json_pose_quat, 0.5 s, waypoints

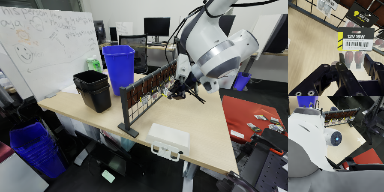R 539 108 151, 61 16 -78, 58 -75 31, 37. Camera 229 513 460, 67 -51 -54, -61 -79 -1
{"arm": {"position": [0.539, 0.108, 0.151], "rotation": [0.043, 0.875, 0.350, 0.332], "gripper": 0.037}}

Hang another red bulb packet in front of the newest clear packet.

{"arm": {"position": [0.521, 0.192, 0.164], "rotation": [-0.068, 0.908, 0.168, 0.378], "gripper": 0.026}}
